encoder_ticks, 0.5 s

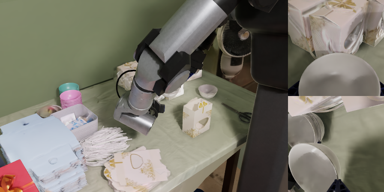R joints -49 -32 60 -91 -59 54 -17, 338 39 115, 14 48 -86, -22 -83 -50, 2. L joints -29 38 -71 -44 24 -43 67, 396 148 43, 61 -72 -34, -77 -64 0, 81. Camera -418 836 707, 67 -55 -51, -64 -77 0
1494,1679,2734,1007,1374,2666,1860,2,1716,2479,1239,1546,2322,1553,2815,81

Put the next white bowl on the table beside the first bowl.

1604,1566,2711,927,1358,2626,1783,0,1720,2486,1242,1529,2324,1566,2821,98
